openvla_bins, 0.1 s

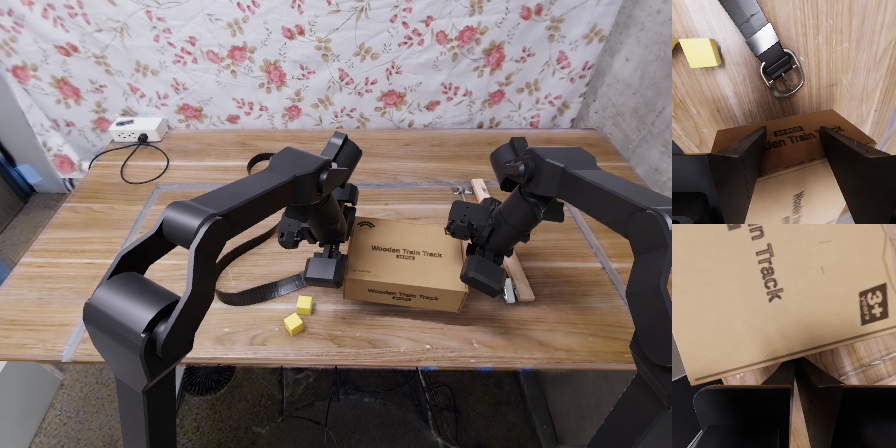R 236 74 661, -23 59 77, 41 -66 63, 0. L 12 48 685, 24 48 85, 18 -88 45, 49. Camera 636, -1 -68 -73

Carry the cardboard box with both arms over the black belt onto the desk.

128 127 127 128 128 128 0 128 127 127 128 128 128 146
